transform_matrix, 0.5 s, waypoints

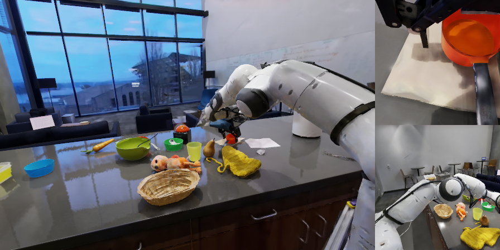R 689 -421 18, 3 -29 -96, -100 -3 -2, 88. Camera 37 500 424, 73 -63 -26, -66 -75 -6
matrix: 0.027 -0.999 0.026 0.689 -0.956 -0.034 -0.293 -0.421 0.293 -0.017 -0.956 0.018; gripper: 0.088

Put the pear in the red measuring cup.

matrix: 0.028 -1.000 0.007 0.684 -0.954 -0.029 -0.300 -0.408 0.300 0.002 -0.954 0.086
